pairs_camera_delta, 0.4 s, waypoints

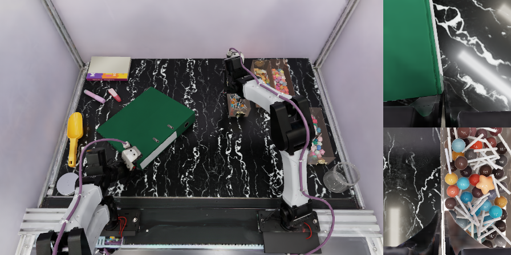R 159 -172 1102, -3 -28 96, 100 -1 3, 2. L -199 161 979, 65 -16 74, 63 65 -41, 3. Camera 949, -2 -51 -86

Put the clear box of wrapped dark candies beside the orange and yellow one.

R: position x=+19 y=-25 z=+24 rotation rx=-2.2 ry=+2.1 rz=+0.0 grip=-2 | L: grip=-3
